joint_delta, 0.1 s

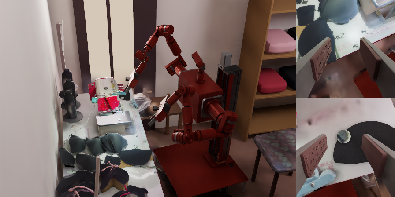R joints 61 86 -56 -95 125 54 80, 476 -333 69, 47 -19 -86, -40 -92 -1, 46. L joints -16 80 -56 -92 -79 124 -42, 489 240 200, 47 -32 -82, -56 -83 0, 39. Torso joints 390. Base. Head -11 31. Camera 1097 1868 1521, -28 -78 -55, -94 34 0

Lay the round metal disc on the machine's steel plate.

R472511487504481475518499 L499498497498498503499500 B500500500 E501499
